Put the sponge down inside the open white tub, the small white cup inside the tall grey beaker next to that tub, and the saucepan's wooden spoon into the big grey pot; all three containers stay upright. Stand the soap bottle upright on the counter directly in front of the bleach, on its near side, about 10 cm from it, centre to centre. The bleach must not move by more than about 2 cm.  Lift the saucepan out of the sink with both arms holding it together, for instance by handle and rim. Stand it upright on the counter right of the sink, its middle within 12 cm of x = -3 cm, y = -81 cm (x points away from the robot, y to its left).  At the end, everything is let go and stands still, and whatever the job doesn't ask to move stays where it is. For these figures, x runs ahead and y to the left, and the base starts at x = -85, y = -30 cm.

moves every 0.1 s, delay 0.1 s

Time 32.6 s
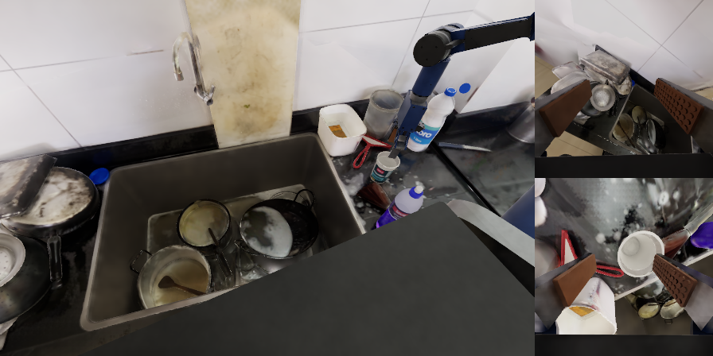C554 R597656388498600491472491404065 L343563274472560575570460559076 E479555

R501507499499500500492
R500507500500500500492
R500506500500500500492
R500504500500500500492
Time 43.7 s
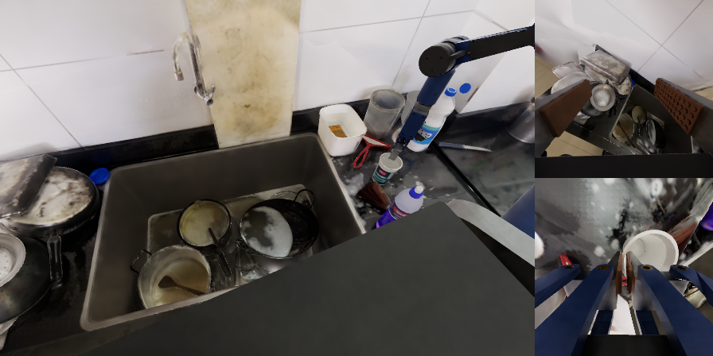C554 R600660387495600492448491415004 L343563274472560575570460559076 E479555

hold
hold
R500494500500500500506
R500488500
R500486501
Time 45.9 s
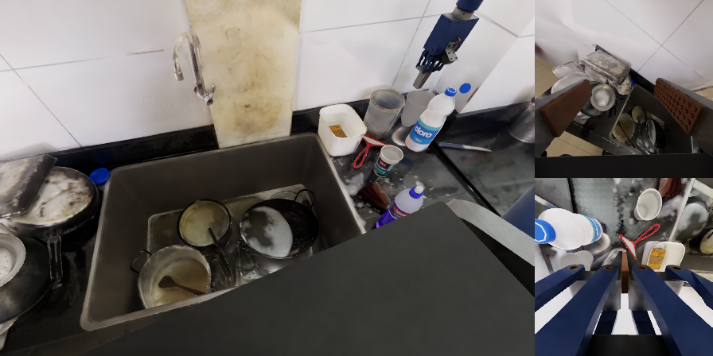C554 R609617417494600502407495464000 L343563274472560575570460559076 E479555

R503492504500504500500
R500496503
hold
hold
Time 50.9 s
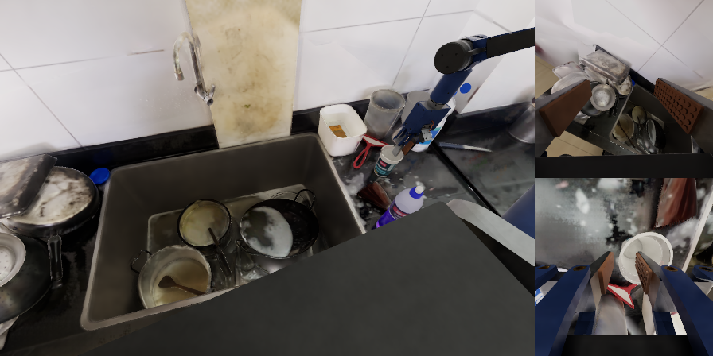C554 R606659390491600497403491476029 L343563274472560575570460559076 E479555

R500503500
R500503500
hold
R500501500500501500471
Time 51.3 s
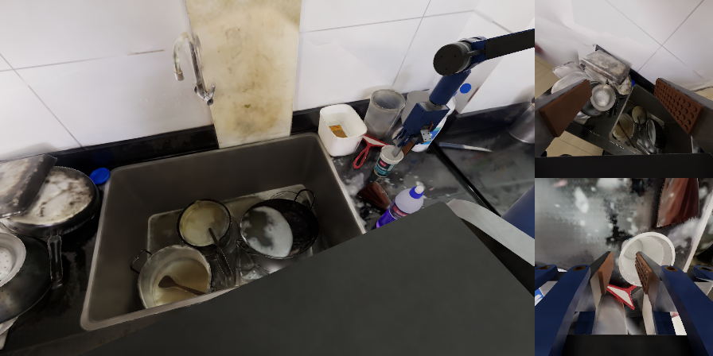C554 R606660390491600497403491476029 L343563274472560575570460559076 E479555

R500500500500501500471
R501500499500500500483
hold
hold
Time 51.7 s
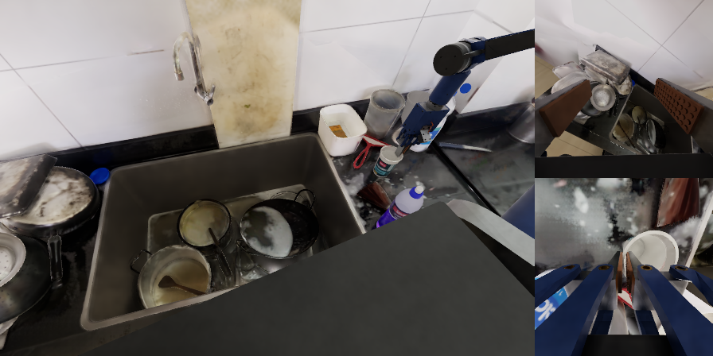C554 R606660390491600497403491477004 L343563274472560575570460559076 E479555

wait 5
R500498500
R500495500
R499491500
R500487500
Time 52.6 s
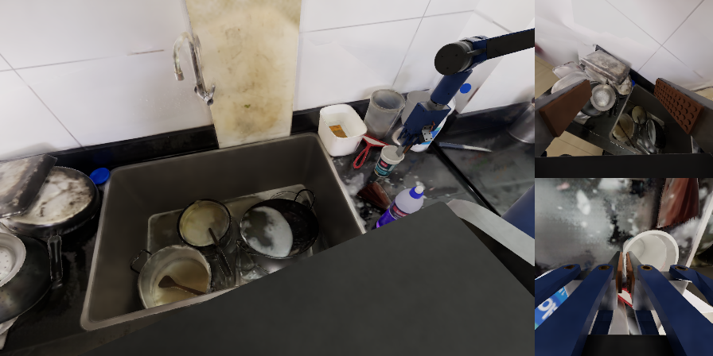C554 R607659389492600497403491477004 L343563274472560575570460559076 E479555

R500488501
R500489502
R500487502
R499486502
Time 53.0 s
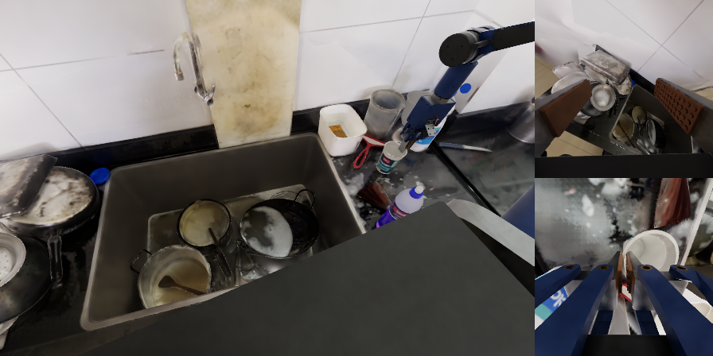C554 R607653390492600497403492477004 L343563274472560575570460559076 E479555

R499486503
R500486502
R500486502
R500486502501499501497
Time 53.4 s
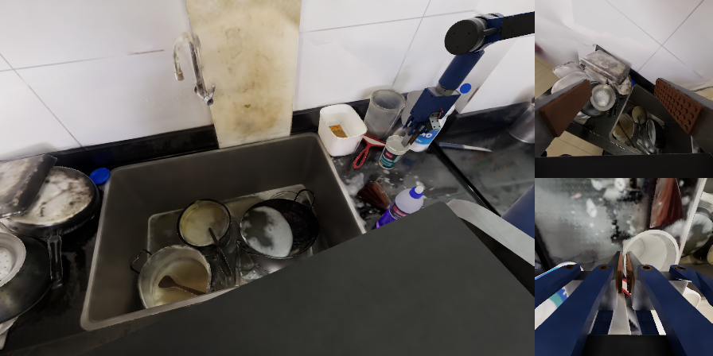C554 R607647390492600497403492477004 L343563274472560575570460559076 E479555

R499492502
R500492502
R500488503
R500486504
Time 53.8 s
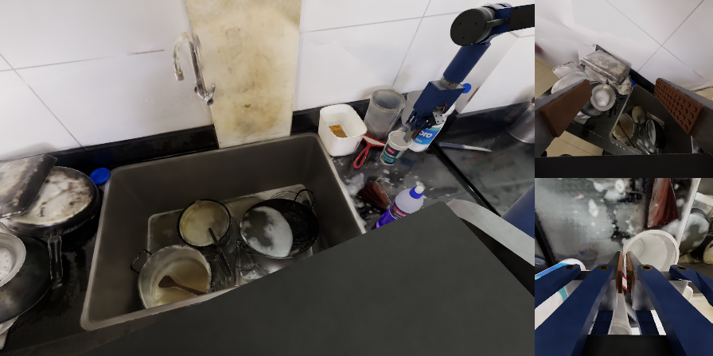C554 R607643391491600498403491476004 L343563274472560575570460559076 E479555

R500486504
R500486504
R500486504
R499487504
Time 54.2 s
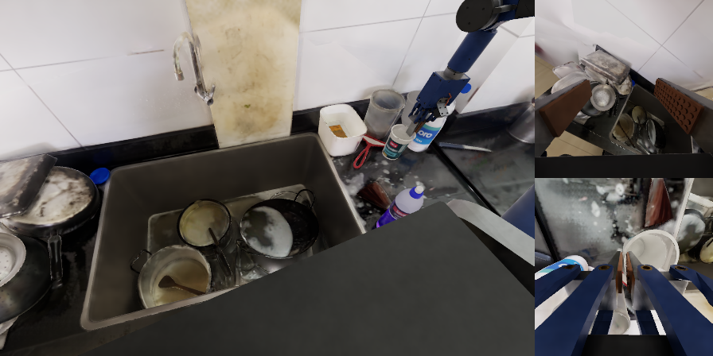C554 R607636392491600497403491476004 L343563274472560575570460559076 E479555

R499488504
R500488506501499499497
R500488507
R500488508
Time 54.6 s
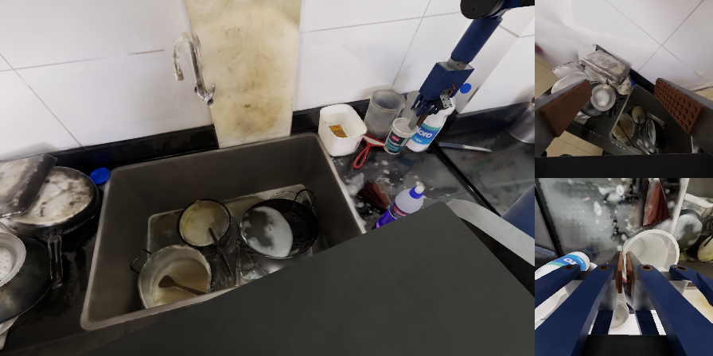C554 R607631394492600498404492475004 L343563274472560575570460559076 E479555

R500488508
R500488508501499500497
R500488508
R499488508
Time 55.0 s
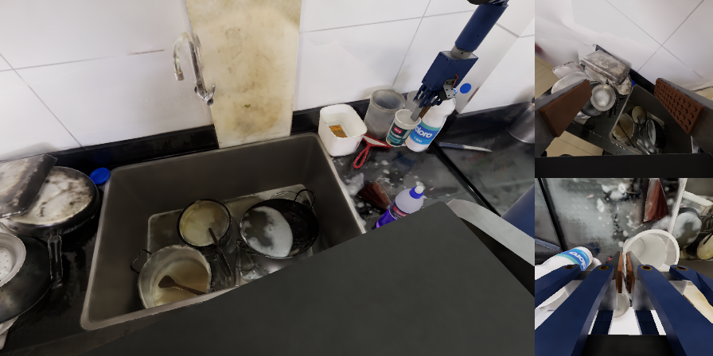C554 R607626397492600499404492475004 L343563274472560575570460559076 E479555

R499492506
R500493508501499500497
R501492510
R500492511500499500497
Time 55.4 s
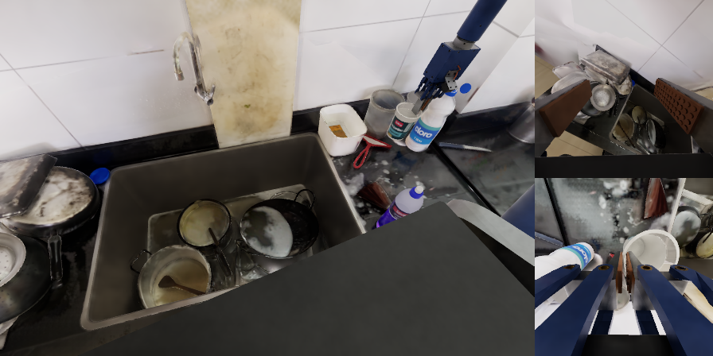C554 R607622401492600499404492474004 L343563274472560575570460559076 E479555

R500492512500498500497
R499492511
R500491511501499500497
R500492511
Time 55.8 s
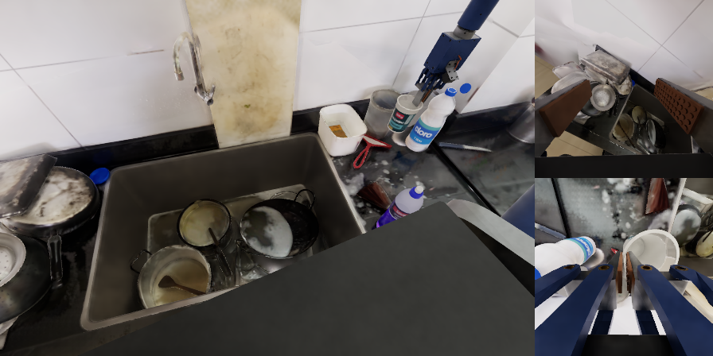C554 R608619405492600499404492472004 L343563274472560575570460559076 E479555

R500495512
R500496513501499500497
R500497514
R501497514501498500497
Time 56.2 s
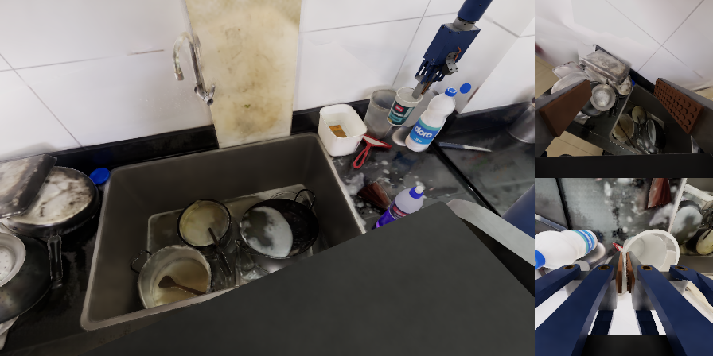C554 R608617411492600500405493471004 L343563274472560575570460559076 E479555

R500497514
R500497513
R500498513501499499497
R500498510
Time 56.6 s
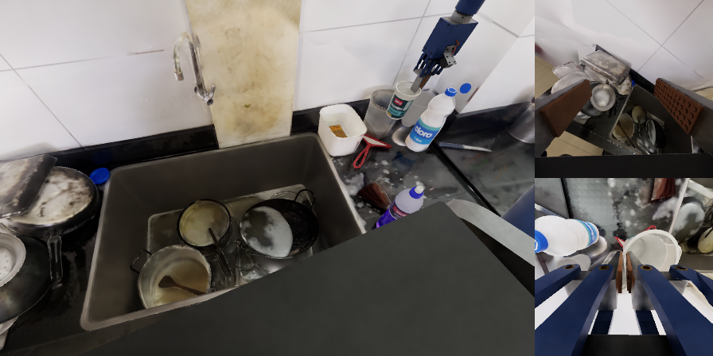C554 R608616416493600501405494469004 L343563274472560575570460559076 E479555

R500499508
R500500509
R500500509
R500500508
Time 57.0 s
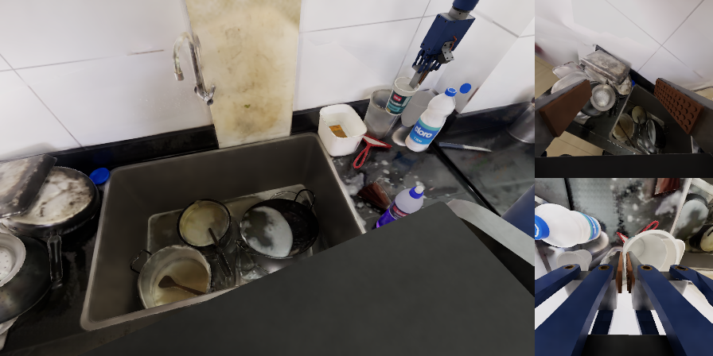C554 R608615420493600502405494469004 L343563274472560575570460559076 E479555

R500500507
R500500506
R500500506
R500500505
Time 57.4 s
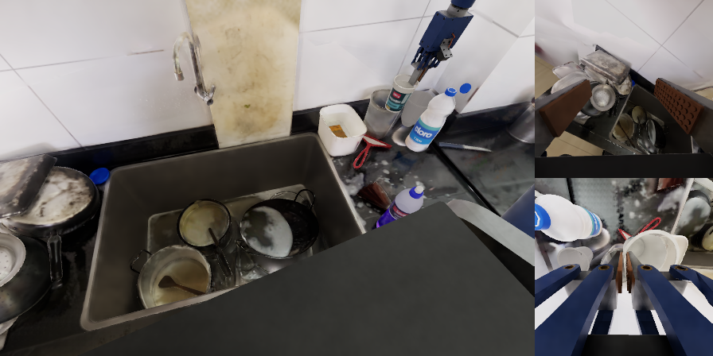C554 R609615423494600502405495469004 L343563274472560575570460559076 E479555

R500500505
R500500504
R500500504
R500500504
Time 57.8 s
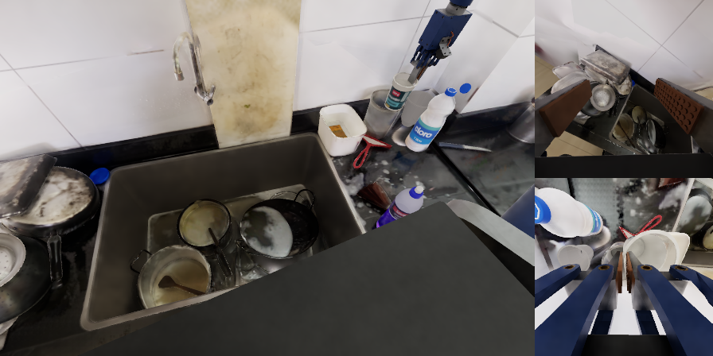C554 R609615425494600502405495469004 L343563274472560575570460559076 E479555

R499501503
R499501502
R500500502
R500500503
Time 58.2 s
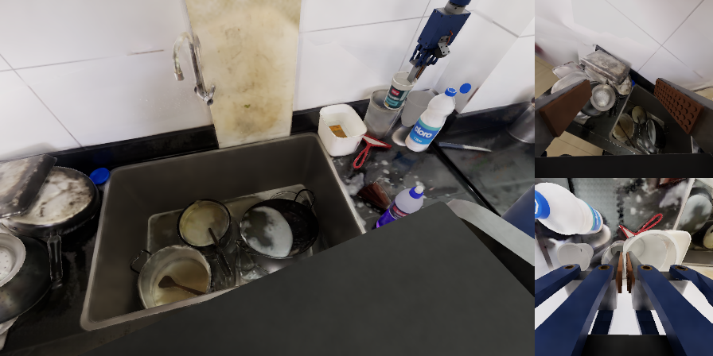C554 R609615426494600502405495469004 L343563274472560575570460559076 E479555

R500500503
R500500502
R500500502
R500500502
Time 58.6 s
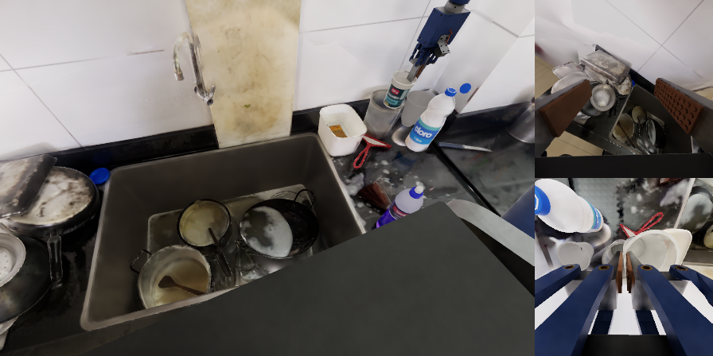C554 R609615427494600502405495469004 L343563274472560575570460559076 E479555

R500500502
R500500503
R500500503
R500500502
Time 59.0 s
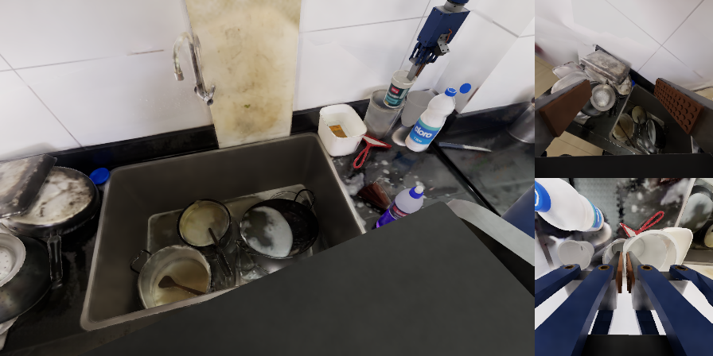C554 R609615428494600502405495469004 L343563274472560575570460559076 E479555

hold
hold
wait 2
R500501506
R500502512500499500497
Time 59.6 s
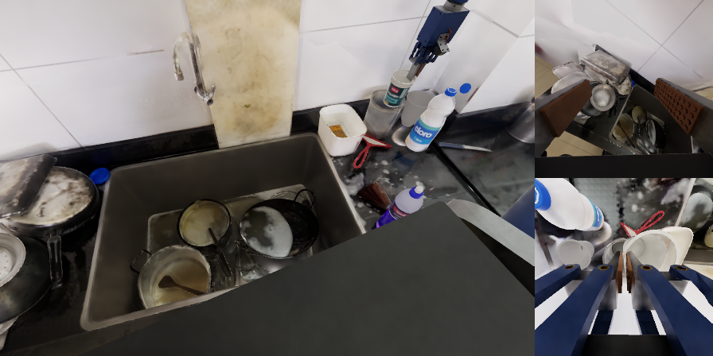C554 R609615430494600502405495468004 L343563274472560575570460559076 E479555

R500503513
R500502509
R500504508
R500506511
